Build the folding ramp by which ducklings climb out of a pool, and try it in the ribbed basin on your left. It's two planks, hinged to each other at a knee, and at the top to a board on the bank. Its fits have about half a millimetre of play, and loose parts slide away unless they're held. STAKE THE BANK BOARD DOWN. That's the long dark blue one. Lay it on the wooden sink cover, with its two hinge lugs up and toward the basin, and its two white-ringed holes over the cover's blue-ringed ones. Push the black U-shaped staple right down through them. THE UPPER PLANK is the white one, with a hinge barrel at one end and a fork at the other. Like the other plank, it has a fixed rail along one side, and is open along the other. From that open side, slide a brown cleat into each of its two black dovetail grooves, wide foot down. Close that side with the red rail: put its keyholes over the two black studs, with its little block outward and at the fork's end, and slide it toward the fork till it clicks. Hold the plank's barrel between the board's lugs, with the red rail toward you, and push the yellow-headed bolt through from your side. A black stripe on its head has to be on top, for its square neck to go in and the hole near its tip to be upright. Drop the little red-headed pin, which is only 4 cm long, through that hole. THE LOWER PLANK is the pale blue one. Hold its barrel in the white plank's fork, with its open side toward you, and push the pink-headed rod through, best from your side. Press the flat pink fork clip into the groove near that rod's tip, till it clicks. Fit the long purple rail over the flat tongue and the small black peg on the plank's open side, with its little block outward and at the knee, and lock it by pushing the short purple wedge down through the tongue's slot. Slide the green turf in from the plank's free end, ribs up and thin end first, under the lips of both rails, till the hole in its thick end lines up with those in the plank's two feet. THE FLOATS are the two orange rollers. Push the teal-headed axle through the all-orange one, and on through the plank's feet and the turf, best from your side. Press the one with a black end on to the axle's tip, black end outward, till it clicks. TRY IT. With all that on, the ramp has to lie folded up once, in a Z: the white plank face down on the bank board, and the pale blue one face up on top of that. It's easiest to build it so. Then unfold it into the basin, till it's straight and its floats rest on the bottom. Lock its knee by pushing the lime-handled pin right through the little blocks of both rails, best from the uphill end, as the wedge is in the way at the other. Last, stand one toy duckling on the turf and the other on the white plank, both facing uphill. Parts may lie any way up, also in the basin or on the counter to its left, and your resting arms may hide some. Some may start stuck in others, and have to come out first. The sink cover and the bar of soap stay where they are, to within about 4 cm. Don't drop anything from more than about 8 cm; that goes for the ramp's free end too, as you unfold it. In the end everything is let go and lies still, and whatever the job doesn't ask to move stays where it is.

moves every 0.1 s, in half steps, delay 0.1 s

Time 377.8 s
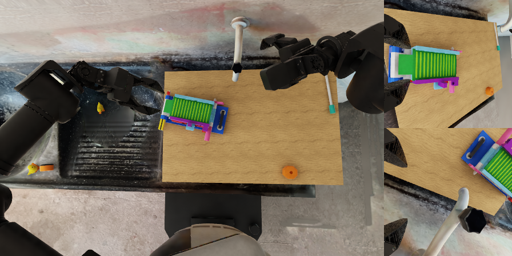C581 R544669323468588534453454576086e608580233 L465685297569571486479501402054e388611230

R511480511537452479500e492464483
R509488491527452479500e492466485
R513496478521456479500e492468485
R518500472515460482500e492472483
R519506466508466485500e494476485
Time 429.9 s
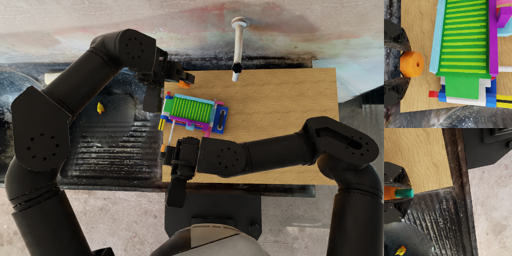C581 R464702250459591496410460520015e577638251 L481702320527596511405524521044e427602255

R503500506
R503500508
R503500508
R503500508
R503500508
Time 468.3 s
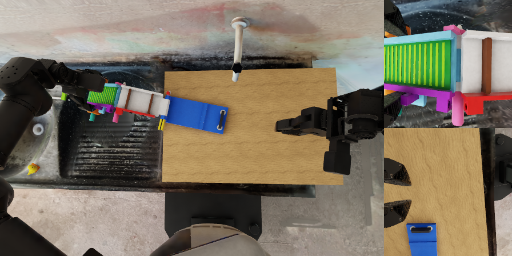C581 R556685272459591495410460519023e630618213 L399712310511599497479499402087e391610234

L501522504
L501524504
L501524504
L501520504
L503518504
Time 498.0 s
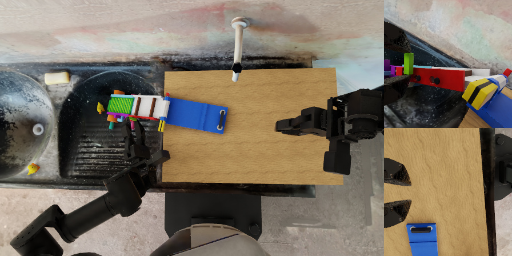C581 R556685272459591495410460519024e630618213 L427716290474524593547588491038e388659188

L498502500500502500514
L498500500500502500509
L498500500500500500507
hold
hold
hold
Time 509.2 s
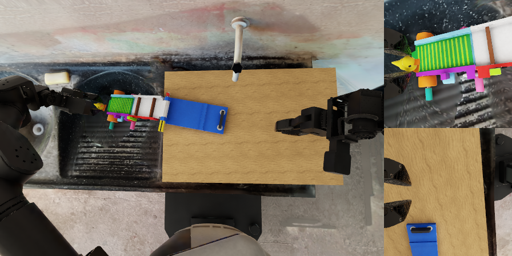C581 R556685272459591495410460519024e630618213 L394722303531595507477515404026e398610241

L524456513499482476490e484502486
L517466508500486482490e485500488
L513472506500492484490e489502491
L509482505499496490490e493506495
L500496502e496502497
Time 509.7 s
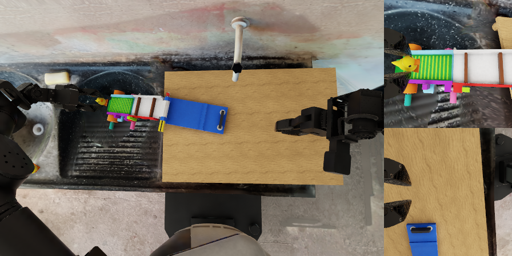C581 R556685272459591495410460519024e630618213 L399713305545589510490516402026e395610238

hold
hold
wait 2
L511526506e505518507
L539578511e520554517
L549594509e526564520
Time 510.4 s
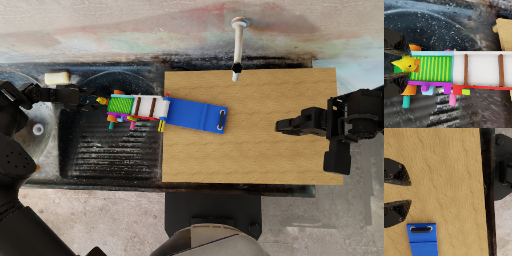C581 R556685272459591495410460519024e630618213 L401720307545589511491517402026e396613238

L533554498e517536510
L508514501
L499500504
hold
hold
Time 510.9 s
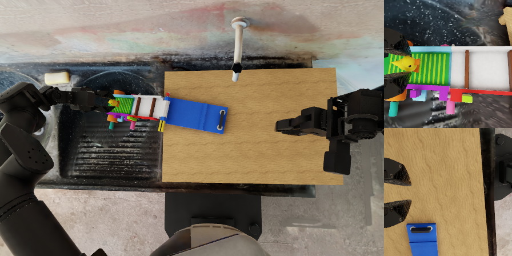C581 R556685272459591495410460519024e630618213 L406726307545589510490516402026e398620240

hold
L502502500
L502504500
L502506498
L500506498
L502504500
hold
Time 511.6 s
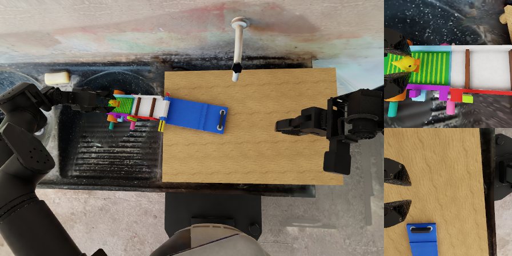C581 R556685272459591495410460519024e630618213 L406728307545589510490516402026e398620240

L502502500
L502504498
L502506498
L504506497
L504504499
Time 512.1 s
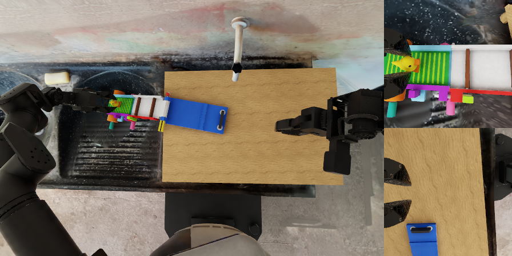C581 R556685272459591495410460519024e630618213 L406728307545589510491516402026e399621241

hold
L500502500
L500504498
L502506498
L502506498
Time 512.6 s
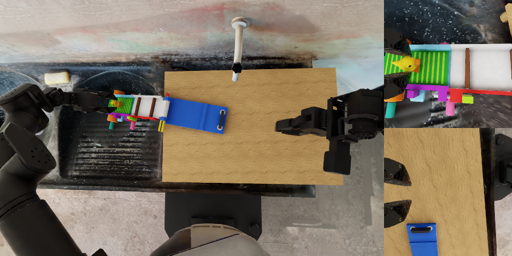C581 R556685272459591495410460519024e630618213 L407729307545589511491517402026e399621241

L502506498
hold
L502502502
L504504503
L504504501
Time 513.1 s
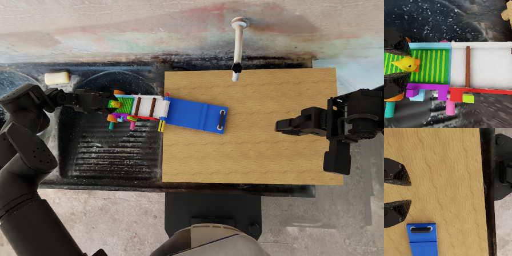C581 R556685272459591495410460519024e630618213 L407730306545589510490516402026e399622241

L504504501
L504504499
L502504500
L500500500
hold
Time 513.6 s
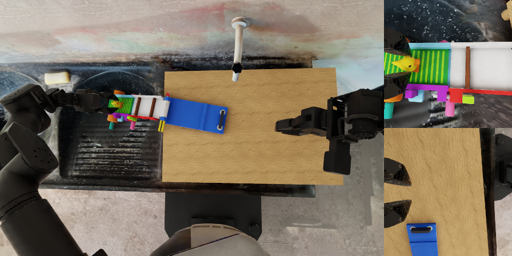C581 R556685272459591495410460519024e630618213 L407730306545589510490516402026e399622241

L500498498
hold
hold
hold
hold
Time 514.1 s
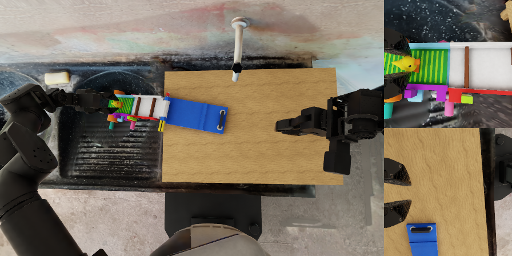C581 R556685272459591495410460519024e630618213 L408730306545589510490516402026e399622241

L498500500500500500514
L498500500500500500509
L498500500500500500507
hold
hold
hold
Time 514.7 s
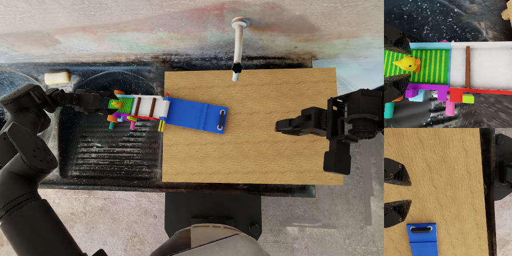C581 R556685272459591495410460519024e630618213 L407730306545589510490516402034e399620241

hold
L492472499
L482446496
L480418499502500500508
L484406498500500500508
L494440501500498500506
L496480501
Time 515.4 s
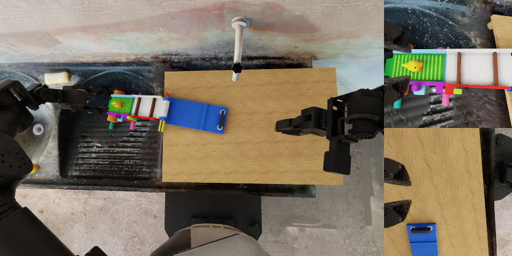C581 R556685272459591495410460519024e630618213 L404713306546588511490517402041e395609238

L499502496
hold
hold
L484500500500496502500e498496498
L446494497499484510500e491482491
L392486490496468518500e485462478
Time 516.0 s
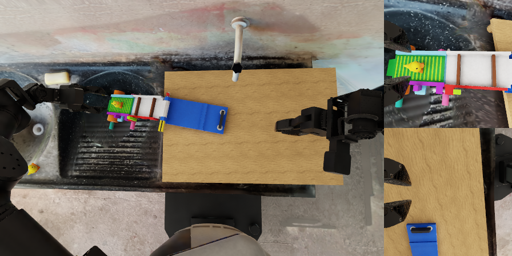C581 R556685272459591495410460519024e630618213 L400713305542590512495516401041e394604236

L348478472493454521500e476448467
L312476441491440525500e472440454
L295474404486430526500e469434442
L296476364483426524500e469438431
L317482331483424520500e469446425
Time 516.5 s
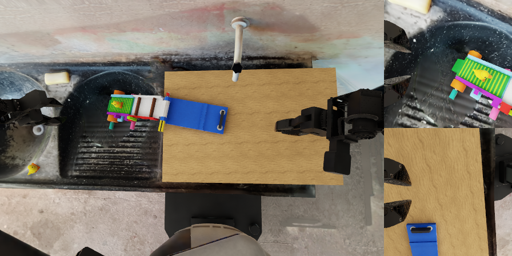C581 R556685272459591495410460519024e630618213 L353707287512598518545510412041e388591225

L350492307482424514500e472454424
L393504300479432507500e475466428
L433510318481442504500e480476437
L466512358486456502500e486484452
L487508412490474501500e492492471
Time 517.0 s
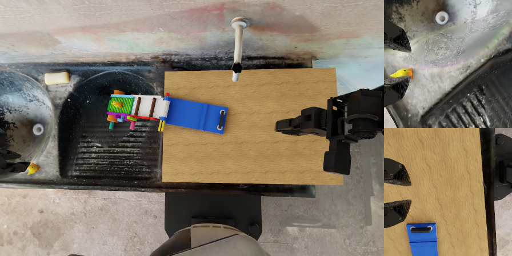C581 R556685272459591495410460519024e630618213 L327708242497600503586504449041e382583210

L496502467496490499500e496498487
L499500496
hold
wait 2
L504510503502500498500
L505522505
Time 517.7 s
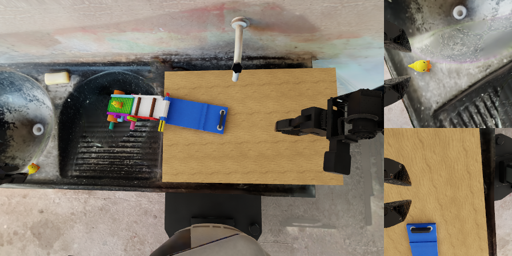C581 R556685272459591495410460519024e630618213 L327709238498600501588503453041e381583207

L507528507
L507528509503500496500
L505528507
L505530505
L503518504
